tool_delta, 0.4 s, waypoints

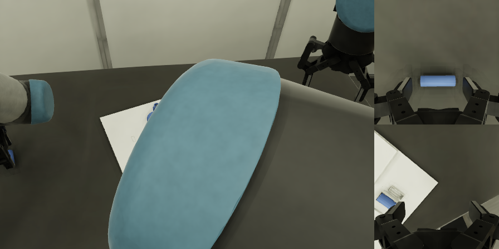R 279 448 515, 0 100 0, 91 0 -42, 85. L -427 670 539, 1 100 0, 42 0 -91, 66. Camera 700, 1 72 69, 100 -1 0

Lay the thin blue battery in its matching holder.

R500500499500500500501 L500500502499500500484
